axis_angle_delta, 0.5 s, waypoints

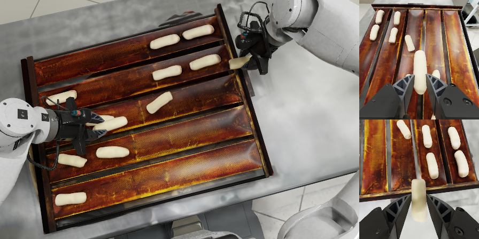R 466 -280 151, 4 28 -96, 99 -12 0, 31. L 376 155 148, 3 -56 -83, -100 -6 0, 28. Camera 153 -6 940, 24 -6 -97, -24 -97 0

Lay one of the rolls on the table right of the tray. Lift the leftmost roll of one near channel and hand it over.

right position: 1.2 -11.7 -6.7; rotation: 0.36 -0.05 0.93 5.1; gripper: 3.0
left position: -4.5 -13.9 0.2; rotation: -0.54 -0.01 -0.84 1.2; gripper: 2.6
